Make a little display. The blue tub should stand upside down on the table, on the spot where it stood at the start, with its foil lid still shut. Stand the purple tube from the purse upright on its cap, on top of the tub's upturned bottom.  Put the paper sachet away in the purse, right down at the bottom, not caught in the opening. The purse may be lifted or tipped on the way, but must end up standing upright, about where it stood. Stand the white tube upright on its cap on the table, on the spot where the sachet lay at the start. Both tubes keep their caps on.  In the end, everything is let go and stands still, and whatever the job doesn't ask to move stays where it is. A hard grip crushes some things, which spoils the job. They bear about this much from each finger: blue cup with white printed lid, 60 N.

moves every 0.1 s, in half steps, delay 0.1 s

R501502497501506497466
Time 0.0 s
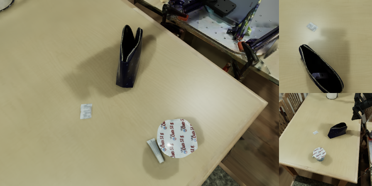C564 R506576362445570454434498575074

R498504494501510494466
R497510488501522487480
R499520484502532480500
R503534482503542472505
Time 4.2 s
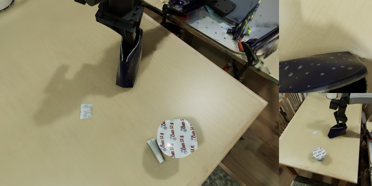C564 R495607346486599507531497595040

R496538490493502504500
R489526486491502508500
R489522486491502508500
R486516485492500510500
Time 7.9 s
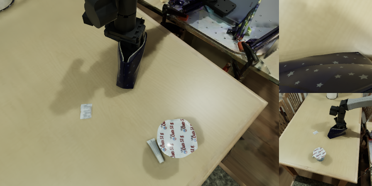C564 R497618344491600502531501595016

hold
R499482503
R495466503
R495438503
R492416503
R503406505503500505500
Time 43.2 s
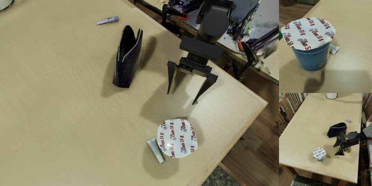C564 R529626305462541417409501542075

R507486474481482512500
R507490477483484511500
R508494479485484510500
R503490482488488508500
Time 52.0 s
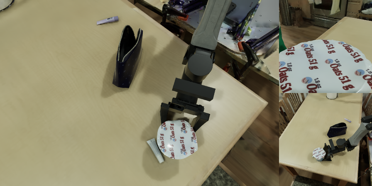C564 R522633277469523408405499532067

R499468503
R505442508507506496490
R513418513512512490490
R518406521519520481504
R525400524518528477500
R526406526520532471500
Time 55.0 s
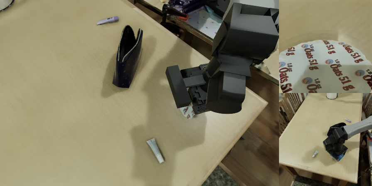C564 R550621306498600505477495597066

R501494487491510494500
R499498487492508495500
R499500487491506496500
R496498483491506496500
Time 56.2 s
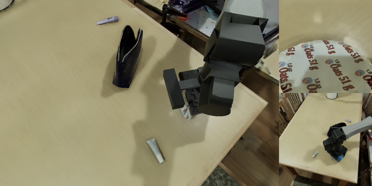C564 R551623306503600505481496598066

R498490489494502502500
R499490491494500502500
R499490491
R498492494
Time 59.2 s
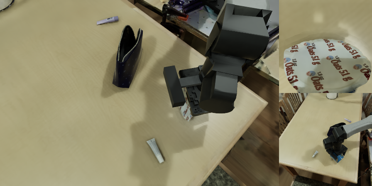C564 R550619305502600501481499598075

R494432513494482506500
R482430521490468511500
R469420522482458516500
R459418517477452519500
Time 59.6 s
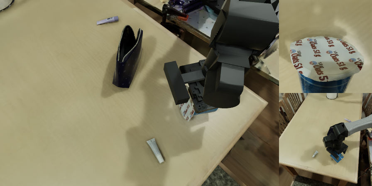C564 R549613306499600499470501596075

R454426513473450522500
R446446501473450522500
R443464496476450522500
R442474487476448522500
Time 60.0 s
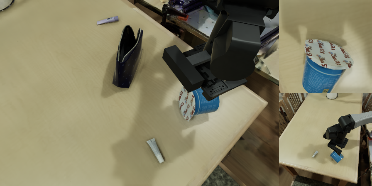C564 R543603308493599486448508585075

R444476483476448522500
R445474480475446523500
R445472476472446523500
R447472472469446522500
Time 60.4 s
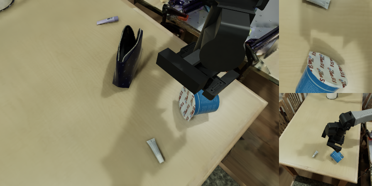C564 R535602307489596476429509569075

R447472469468446520500
R448476467467446519500
R450478466464446518500
R451482465463446516500
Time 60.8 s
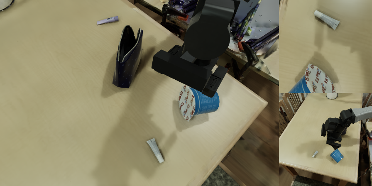C564 R528602304489593464415510552075

R453482463463444516500
R454484458463444516500
R456486457463444516500
R457494459462444515500
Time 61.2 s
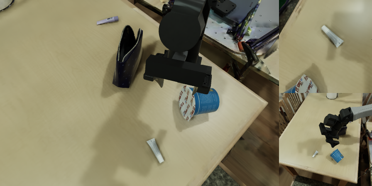C564 R520603300495586449404510526075

R458502460462444515500
R459516462464444514500
R461526461465442515500
R462542458465442515500
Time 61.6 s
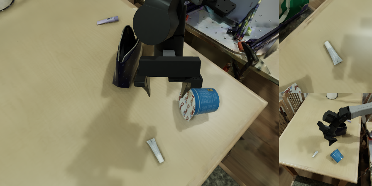C564 R513603297503578437400507504075

R467562459469444515500
R480560472479458508500
R485556476481462507500
R488542477480466506500
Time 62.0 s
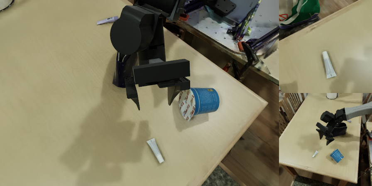C564 R507611293514570430402499479075

R485536476478468507500
R484534482482472505500
R485530484483476504500
R487522482485480502500
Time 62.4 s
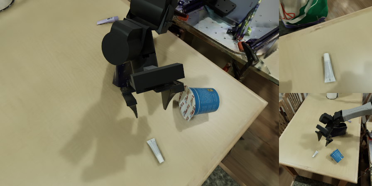C564 R505616291522566428406496467075

R487512480483482504500
R487508480484482505500
R487508482484484505500
R486512485486486504500
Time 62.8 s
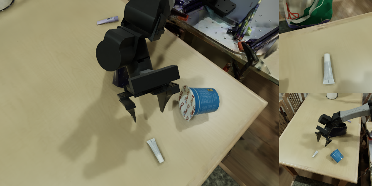C564 R504618289527562427408493461075

R489512490489488502500
R492508491491492501500
R495504492493494500500
R496502493494496499500
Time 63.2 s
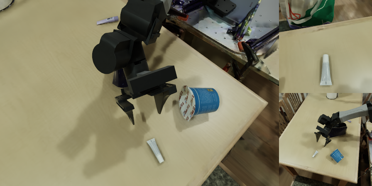C564 R503619289529561426410491458075

R496502493
R497504495
R499508498
R497508499
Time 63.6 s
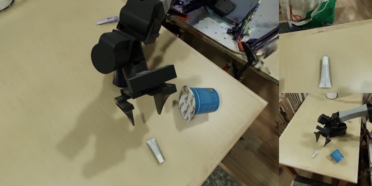C564 R503619288530560426410491457075

R497504499
hold
hold
hold
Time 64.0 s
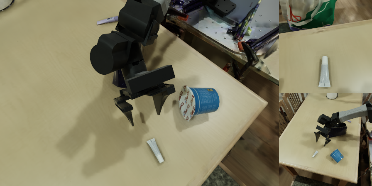C564 R502619288530559425410491457075

hold
hold
R507508489502500499468
R512512478502500499468
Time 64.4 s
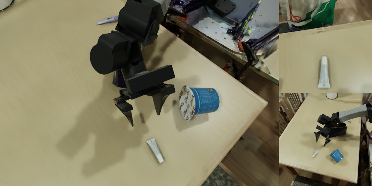C564 R502619288530559425410490457061

R522522453500500500482
R529524434
R535524421
R534522424
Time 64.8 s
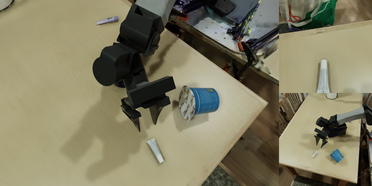C564 R505625280532558425411491455042

R522514441
R509516461503506501500
R502516473503506501500
R495514484504508502500
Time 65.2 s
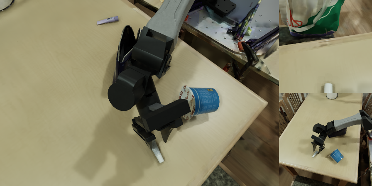C564 R510628272533558425412490453042

R500516488504506502500
R501516487503506501500
R500514486501506502500
R501512483
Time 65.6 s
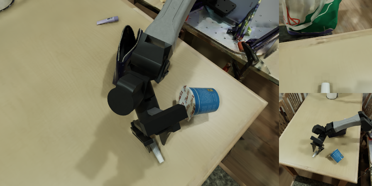C564 R509631271532559426411491455042

R504510483
R504510481
R504506483
R503504486
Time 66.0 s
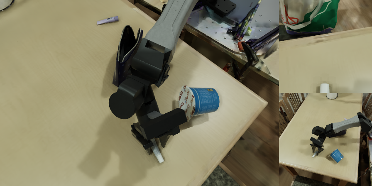C564 R509633270531558425411490455042

R504504491
R505504492
R505504492
R506504494
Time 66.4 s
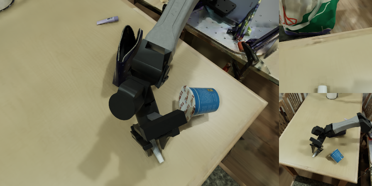C564 R509633269531558425411490456042

R505504497
R504506500
R503504501
R502504503
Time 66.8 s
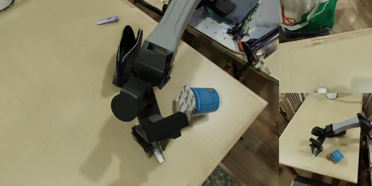C564 R510633268529559425410490457042

R504504502
R504502502502500499495
R504500502502500499495
R501500502502498499490
R499498503502500499490
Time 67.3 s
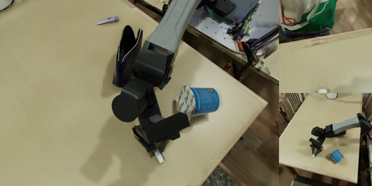C564 R510633268529559425410489457034

R502498503502498499495
R500498507502498499490
R503498508503498498490
R503498508502498496491
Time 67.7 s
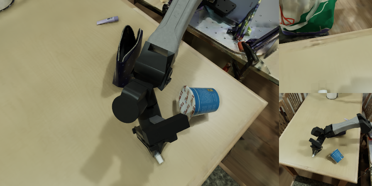C564 R510633267529559425410489457016

R500498507501498497493
R500498504501498497495
R500498504502498499493
R502498503500500500495
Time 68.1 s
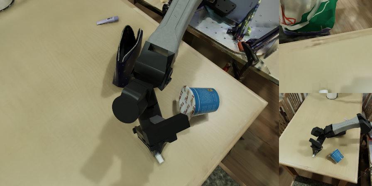C564 R510633268530559425410490457015

R499498503500500500495
R498498501498500501505
hold
R498482508
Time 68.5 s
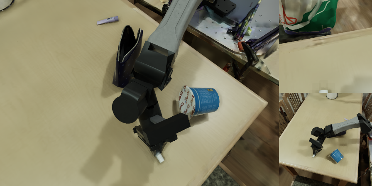C564 R510633268530560426411491456015

R494468516
R502436537502500499500
R507406552503498501500
R521372567501496502500
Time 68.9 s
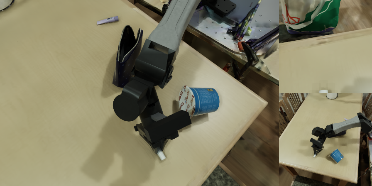C564 R512633271532561427411493455015

R528340567496494505500
R520362542492496505500
R530370547492492505500
R541390561497488502500
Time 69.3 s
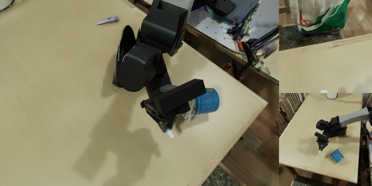C564 R516613281533561428412492453015

R554418582503482498500
R556424581502480499500
R553428576499478498500
R536442557497482499500
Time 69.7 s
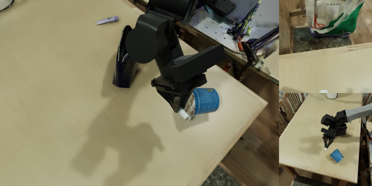C564 R524606291540563433416495446015

R538456559497478499500
R540466567497474499500
R550472582499470498500
R540468562497476499500
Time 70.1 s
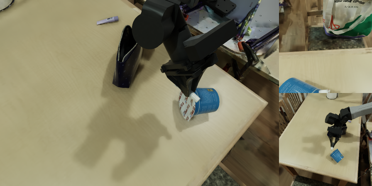C564 R532603302550563440424499435015

R538480559494476502500
R540494560493474500500
R545510571494470499500
R532502553493476500500
